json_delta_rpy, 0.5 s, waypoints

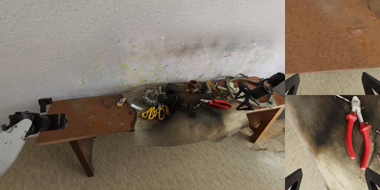R 719 -489 110, 19 46 -87, 93 -37 1, 89. L 556 463 154, 62 5 -78, 10 -100 1, 89. Base. Camera 154 61 693, 74 0 -67, 0 -100 0

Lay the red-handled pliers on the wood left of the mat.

{"right": {"position": {"x": 0.1, "y": 0.0, "z": 0.1}}, "left": {"position": {"x": -0.1, "y": -0.1, "z": -0.2}}, "base": {"forward": 24.8, "left": -2.4, "turn_left": 0.3}}
